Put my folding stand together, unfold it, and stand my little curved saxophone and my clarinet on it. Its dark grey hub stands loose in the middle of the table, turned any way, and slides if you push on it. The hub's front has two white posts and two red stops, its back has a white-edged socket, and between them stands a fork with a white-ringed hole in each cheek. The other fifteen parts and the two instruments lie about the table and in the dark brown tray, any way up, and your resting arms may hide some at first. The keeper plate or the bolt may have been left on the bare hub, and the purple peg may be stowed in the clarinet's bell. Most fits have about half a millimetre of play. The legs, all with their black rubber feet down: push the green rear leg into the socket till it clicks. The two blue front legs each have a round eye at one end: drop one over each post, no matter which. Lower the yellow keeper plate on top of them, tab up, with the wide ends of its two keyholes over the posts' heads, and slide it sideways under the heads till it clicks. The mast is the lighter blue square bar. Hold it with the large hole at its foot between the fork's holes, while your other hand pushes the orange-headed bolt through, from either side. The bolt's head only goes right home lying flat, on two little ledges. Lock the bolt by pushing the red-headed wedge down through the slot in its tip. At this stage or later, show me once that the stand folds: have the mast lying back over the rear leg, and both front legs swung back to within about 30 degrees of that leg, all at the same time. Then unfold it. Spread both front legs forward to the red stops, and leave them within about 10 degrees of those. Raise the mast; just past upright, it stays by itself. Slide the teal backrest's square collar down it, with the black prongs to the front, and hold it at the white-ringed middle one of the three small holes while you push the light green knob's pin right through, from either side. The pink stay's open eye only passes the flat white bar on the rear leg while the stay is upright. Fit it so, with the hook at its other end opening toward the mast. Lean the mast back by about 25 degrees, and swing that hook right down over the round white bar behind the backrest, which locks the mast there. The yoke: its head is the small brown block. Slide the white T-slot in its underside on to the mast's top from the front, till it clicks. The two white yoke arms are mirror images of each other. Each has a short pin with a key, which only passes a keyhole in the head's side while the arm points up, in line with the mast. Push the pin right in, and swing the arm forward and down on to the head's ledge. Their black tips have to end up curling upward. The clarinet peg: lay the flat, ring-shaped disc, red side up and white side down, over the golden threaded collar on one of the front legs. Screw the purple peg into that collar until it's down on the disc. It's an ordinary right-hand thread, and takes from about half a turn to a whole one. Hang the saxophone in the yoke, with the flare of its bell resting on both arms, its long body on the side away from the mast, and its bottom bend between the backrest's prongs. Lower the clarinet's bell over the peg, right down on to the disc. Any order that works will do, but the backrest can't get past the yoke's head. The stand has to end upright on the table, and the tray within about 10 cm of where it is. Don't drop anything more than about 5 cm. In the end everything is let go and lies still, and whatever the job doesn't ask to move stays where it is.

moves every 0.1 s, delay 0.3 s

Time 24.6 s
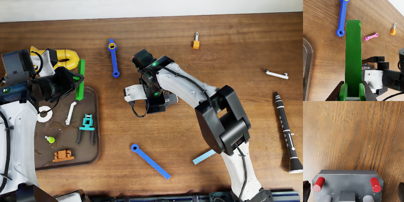C569 R498720332485599500479497598092 L448671332545570556573435522018

R504507494
R503504496
R502502498
hold
hold
R500500499500500501472
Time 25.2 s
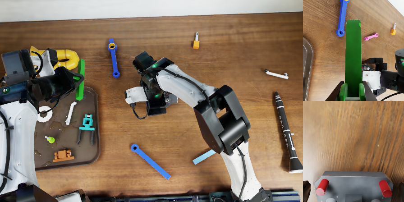C569 R499723331487599498479499598092 L448671332545570556573435522018

R500500499500500501472
R500500500500500501486
R500500499500500500489
R500499499500500500489
R500499500500500500489
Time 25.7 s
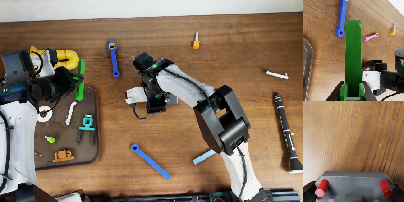C569 R500723331487599498479499598077 L448671332545570556573435522018

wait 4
R500497503498505501490
R499495507497510501490
R497493511498515501490
R495491512499517501490
R495491516501520501490
R494491519502523501490
R495491521502525501490
R496492522502527501490
